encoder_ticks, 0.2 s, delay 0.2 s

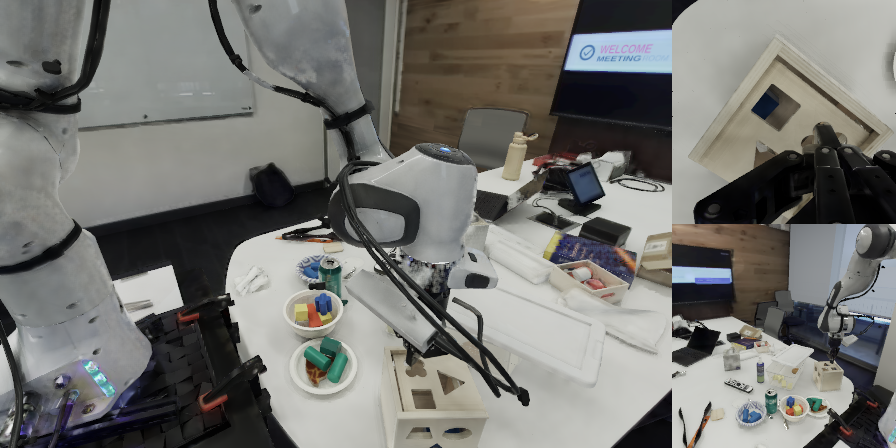R joints -11 24 -15 -136 16 159 -48, 438 -237 193, 0 0 -100, -12 99 0, 0. Camera 133 -493 636, 46 76 -46, 85 -52 0
1922,2321,1874,498,2234,3855,1501,0

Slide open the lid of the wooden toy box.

1913,2341,1885,501,2246,3871,1492,0
